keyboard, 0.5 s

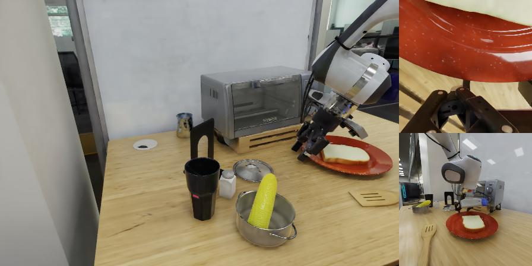R 317 390 692, -49 87 4, -6 1 -100, 63. Camera 407, -1 41 91, 100 3 0

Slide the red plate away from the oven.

> d50 s3 x1
